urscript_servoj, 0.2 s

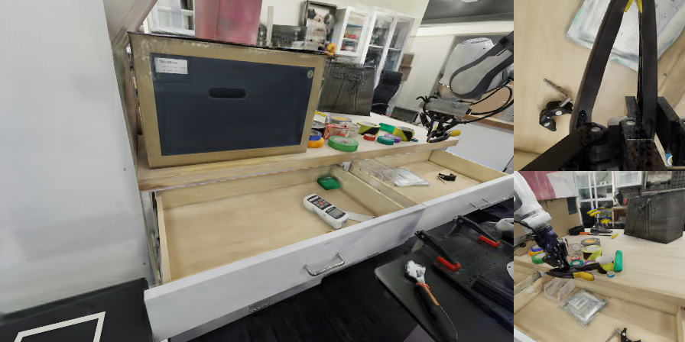R joints -47 9 14 -131 -34 153 67, 483 -339 86, 11 -33 -94, 96 27 2, 13. Camera 32 710 309, 77 -42 -47, -43 -90 9
servoj([-0.8208, 0.1505, 0.2367, -2.2889, -0.5860, 2.6692, 1.1760])
rq_move(217)

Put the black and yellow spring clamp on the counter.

servoj([-0.8734, 0.3701, 0.2544, -1.9628, -0.4786, 2.5624, 0.8616])
rq_move(255)
